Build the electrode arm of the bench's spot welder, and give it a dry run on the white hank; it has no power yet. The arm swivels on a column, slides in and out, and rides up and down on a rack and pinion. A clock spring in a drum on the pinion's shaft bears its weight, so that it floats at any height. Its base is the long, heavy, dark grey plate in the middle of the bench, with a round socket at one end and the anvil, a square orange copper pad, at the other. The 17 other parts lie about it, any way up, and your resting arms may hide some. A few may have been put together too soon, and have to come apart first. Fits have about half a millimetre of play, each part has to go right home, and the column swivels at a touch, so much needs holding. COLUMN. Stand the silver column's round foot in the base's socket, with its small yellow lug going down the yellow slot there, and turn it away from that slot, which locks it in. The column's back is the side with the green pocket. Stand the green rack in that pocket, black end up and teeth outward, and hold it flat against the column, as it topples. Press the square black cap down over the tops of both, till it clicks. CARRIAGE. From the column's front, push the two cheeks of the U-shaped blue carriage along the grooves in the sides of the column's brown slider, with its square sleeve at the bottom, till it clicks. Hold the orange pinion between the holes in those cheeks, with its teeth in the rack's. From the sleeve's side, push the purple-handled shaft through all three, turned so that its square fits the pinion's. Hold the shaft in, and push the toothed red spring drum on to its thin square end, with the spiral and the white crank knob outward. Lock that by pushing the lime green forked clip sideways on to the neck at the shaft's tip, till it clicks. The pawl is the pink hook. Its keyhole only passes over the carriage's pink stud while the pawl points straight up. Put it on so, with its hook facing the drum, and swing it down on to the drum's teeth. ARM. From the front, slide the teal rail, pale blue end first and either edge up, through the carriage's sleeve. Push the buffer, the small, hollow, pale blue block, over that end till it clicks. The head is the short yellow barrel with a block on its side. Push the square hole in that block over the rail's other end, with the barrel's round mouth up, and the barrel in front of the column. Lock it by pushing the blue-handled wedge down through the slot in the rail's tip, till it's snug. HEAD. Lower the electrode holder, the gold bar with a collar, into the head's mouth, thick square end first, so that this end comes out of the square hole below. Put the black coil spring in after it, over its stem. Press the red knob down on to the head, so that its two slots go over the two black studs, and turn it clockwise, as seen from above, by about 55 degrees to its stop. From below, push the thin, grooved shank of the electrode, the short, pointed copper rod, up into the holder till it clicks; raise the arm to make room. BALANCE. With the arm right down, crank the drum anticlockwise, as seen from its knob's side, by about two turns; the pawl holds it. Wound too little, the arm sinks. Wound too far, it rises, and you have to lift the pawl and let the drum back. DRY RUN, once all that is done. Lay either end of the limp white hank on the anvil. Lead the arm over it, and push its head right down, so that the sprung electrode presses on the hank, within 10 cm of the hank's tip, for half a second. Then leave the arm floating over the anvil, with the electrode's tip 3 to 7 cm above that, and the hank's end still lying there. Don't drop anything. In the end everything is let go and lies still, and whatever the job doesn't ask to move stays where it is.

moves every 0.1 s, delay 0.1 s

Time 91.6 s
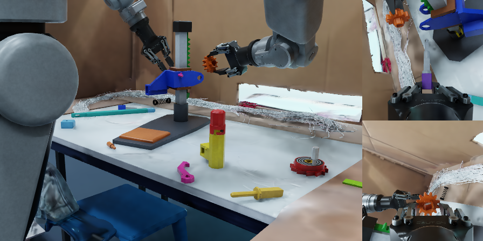C514 R524528526444517581537593505048e540459399 L497540554554584501423550460020e400407531

R492522493508508512490
R494508495504505505490
R492504495
R496497498
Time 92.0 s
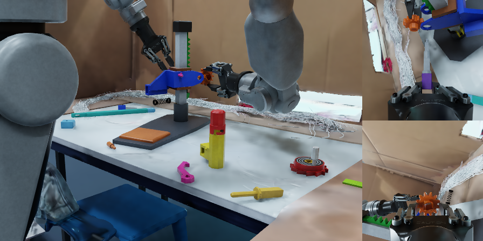C514 R521536524451502587524596511048e534473398 L497540554554584501423550460020e399407531

R497498500
hold
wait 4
R499500499 L501500498
R498501497501500500490 L502500495
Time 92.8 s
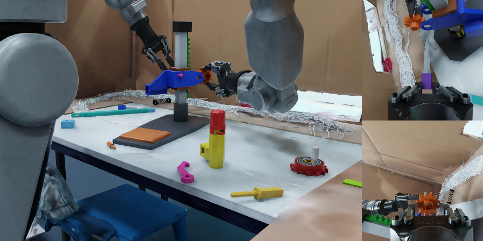C514 R520536524451501587523596512048e534473397 L497540554554584502423550460020e400407531

R496501496 L503500493
R495502495 L504500492
R494501496 L505500492
R493501496 L505500491
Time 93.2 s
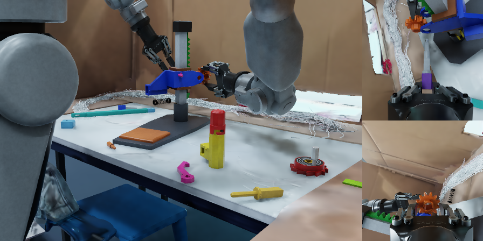C514 R519536522451500587523596513048e534473396 L498540552554584502423550460020e400406531

R493500496 L504499492
R492501495 L503500493
R492501495 L503500496
R492501495 L502500498
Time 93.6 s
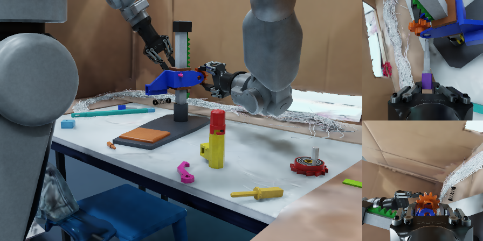C514 R516536521451500587523596513048e535472393 L500540549554584501423550460020e401406531

R493501496
R493501496
R494501496
R495502497
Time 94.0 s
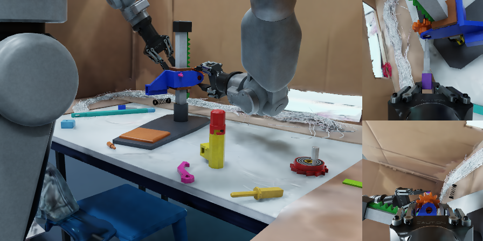C514 R514536520452500587523596513048e535472392 L500540549554584501423550460020e401406531

R496501498
R497501498
R499501499e498504497
hold
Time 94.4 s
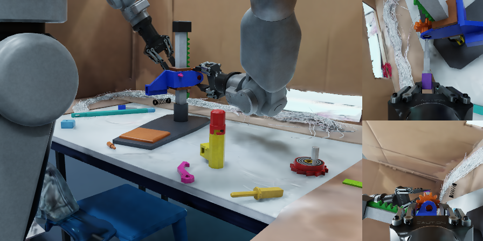C514 R513536519451501587524596513048e536472391 L500540549554584501423550460020e401406531

hold
hold
hold
hold
L500500498500499500490
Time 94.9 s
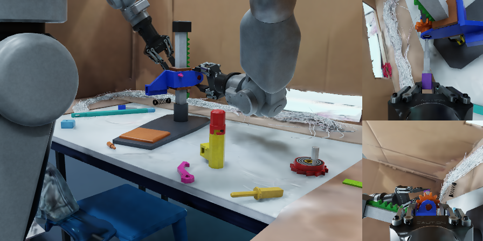C514 R513536519451500587523596513048e535473391 L500540549554584501423550460020e401406531

L500500495
L503500489
L507499487
L509499485
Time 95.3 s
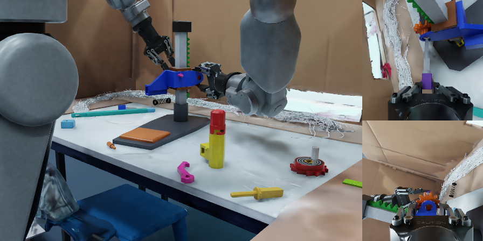C514 R513536519451501587523596513048e535473391 L501540546554584502424550459020e402406531

L508499485
L506500486
L505500488
L503500492e498503501
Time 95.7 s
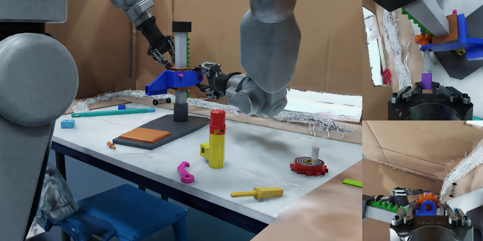C514 R513536519451501587523596513048e535473391 L504540542554584502424550459020e404406530

L502500495e497503502
L500500497
L500500497
L500501497
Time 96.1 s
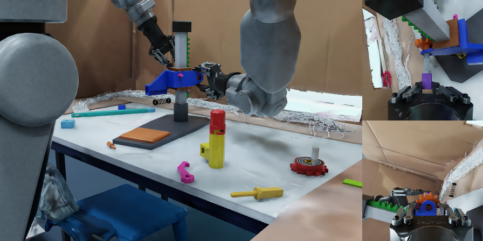C514 R513536519451501587523596513048e535473391 L505540540554584502424550459020e404406531

L500500498
L500500498
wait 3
L501500496
L503500494499500500490
L504500492
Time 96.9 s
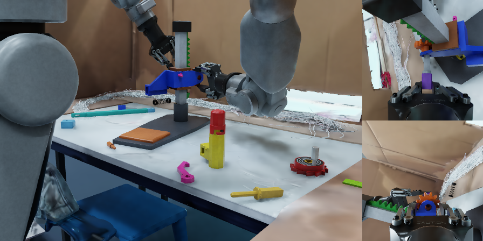C514 R513536519451501587524596512048e535473391 L505540539554584502424550459020e404406530

L504501493
L503501495
L502500497
L501500498
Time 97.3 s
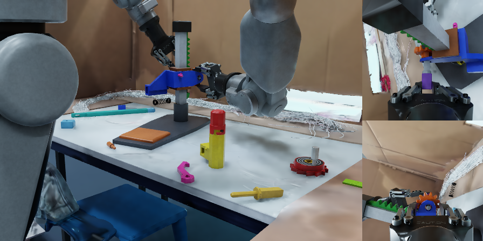C514 R513536519451501587523596512048e535473391 L507540536554584501424550459020e405407530

L501500498
hold
hold
hold
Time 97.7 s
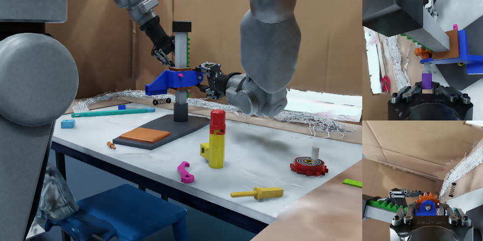C514 R513536519451501587523596512048e535473391 L507540535554584501424550459020e406407530

hold
L502500497
L503500494
L505500491
L505501491
L505500492
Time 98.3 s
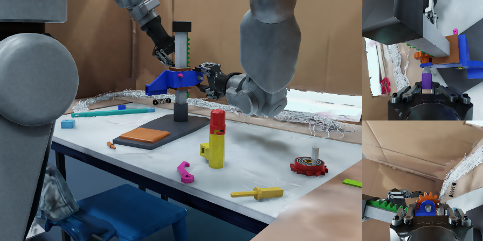C514 R513536519451501587524596512048e535473391 L508540533554584501424550459020e406407530

L504500493
L503500495
L502500496
L501500498
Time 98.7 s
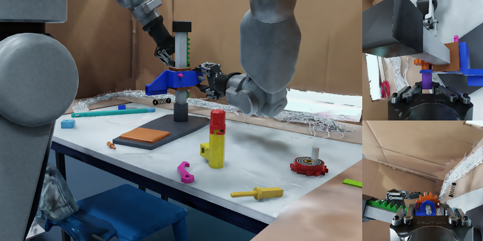C514 R513536519451501587523596512048e535473391 L510540531554584501424550459020e408407530

hold
hold
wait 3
R499499500500500501516 L500500499500500500514
R499499500500500501516 L500500499500500500513
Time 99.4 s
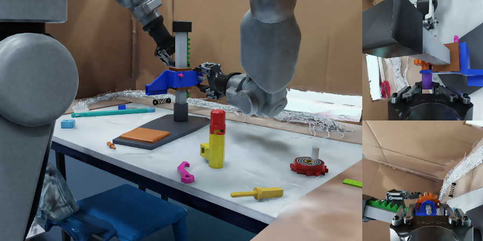C514 R513536519451501587523596512049e535473391 L510540531554584502424550459021e408407530

R499500500500500500514 L500500499500500500511
R500502499500500500505 L499501502
R500502499 L499501502
R501502499 L499501502
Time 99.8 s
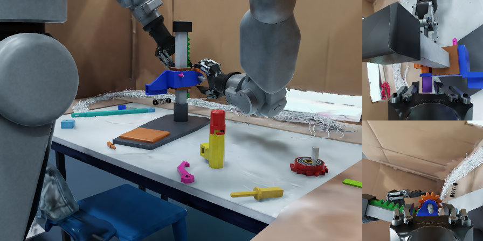C514 R513536519451500587523597513063e535473391 L510540530554584501424550459032e408407530

L499500502
R503501496 L497496502
R504500492 L495492502
R509502483498496496500 L490486500501500501500
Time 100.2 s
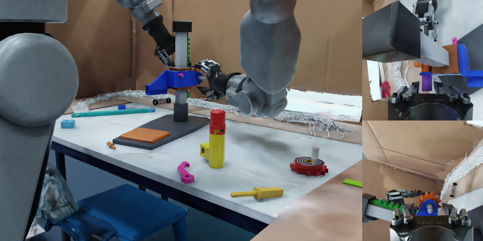C514 R513536518451500587523596513063e535473390 L509539530554584502424550459032e407406529

R510503476497492491500 L486482498502499501500
R517503472496485483512 L489482495507495504500
R517504469494478477512 L492485492512492507500
R523503470493476472508 L499489486512494506500e519489491
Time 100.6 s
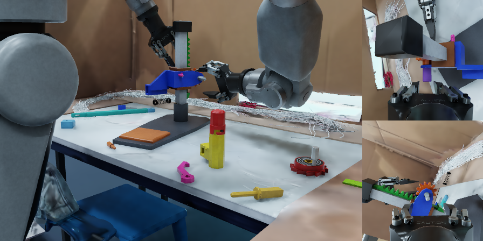C514 R517538506435518573541590514073e540463390 L504532532548586516425550458032e406399528

R523504469494475470500e513462510 L501495488510495505500e522494491
R522504468495475470500e511464508 L500499492505498503500
R522503468496475470500 L502499494
R520502466497474470500
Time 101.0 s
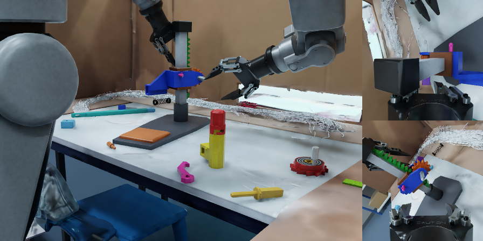C514 R525541494428551547567570526075e545450393 L504530529544586525424550459032e412396525

R518502466498473470500 Le511489492
R518504464498472470500 Le513487490
R517503463499471470500
R517504461500470471500e504467485
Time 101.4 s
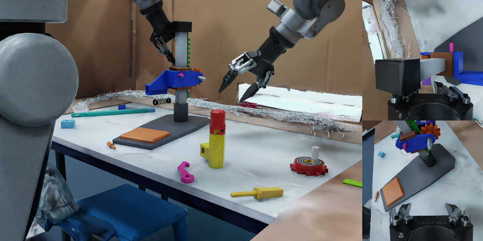C514 R534543479447583518576537554075e548432394 L504530529544586525424550459032e415394523

R516504459501469472500e503472480
R515504459502467473500 Le510491492
R514504456501465474500 Le511490491
R515506452501463477500
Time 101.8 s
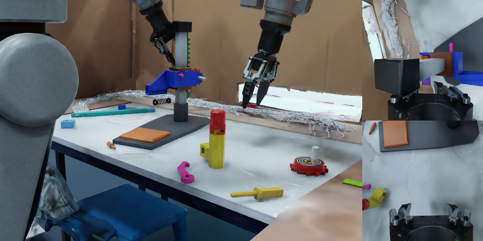C514 R544546463484599503552506585075e549420387 L504530529544586525424550459032e416393522

R516507449501461478500e500486464
R518508445501460481500e499491455
R515509445501459485500
R518509445500461488500
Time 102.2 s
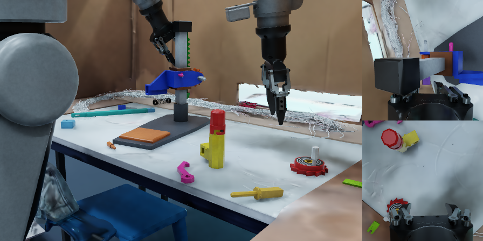C514 R553549442516599506494495600075e548413373 L504530529544586525424550459032e417392521

R517510446499463491500 Le506495495
R513507459499474495500e492501457 Le505495495
R507505471498484498500e493504467
R504501489500492499500
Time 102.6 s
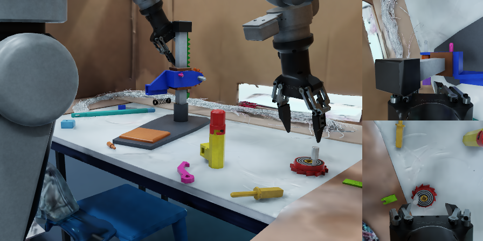C514 R560552423523596515448499586075e545411356 L504530529544586525424550459032e418391520

R501500496
hold
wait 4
R501509500 L503509503499498500500
R503517501 L507517506499497499500
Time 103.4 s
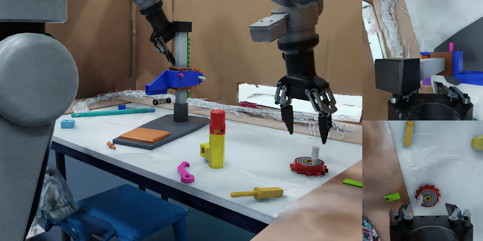C514 R561553422522596516445499583075e545412354 L504531529543586525424550458032e419391520

R505521502 L510521507
R506522503 L512520507
R505520502 L510514505
R505518501 L506508504
